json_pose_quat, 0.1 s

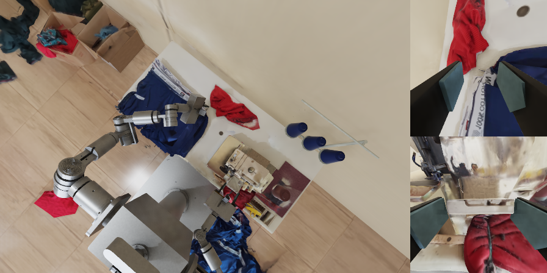R 336 -187 82, 95 2 -32, 2 -100 1, 82. L 587 207 104, 46 -32 -83, -89 -21 -41, 43. Camera 369 26 1308, 9 7 -99, 63 -78 0
{"right": {"position": [0.336, -0.187, 0.082], "rotation": [0.004, -0.813, -0.011, -0.583], "gripper": 0.082}, "left": {"position": [0.587, 0.207, 0.104], "rotation": [0.031, -0.721, 0.629, -0.290], "gripper": 0.043}}

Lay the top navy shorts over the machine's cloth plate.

{"right": {"position": [0.334, -0.186, 0.096], "rotation": [0.002, -0.830, -0.006, -0.557]}, "left": {"position": [0.578, 0.208, 0.110], "rotation": [0.026, -0.750, 0.599, -0.279], "gripper": 0.044}}
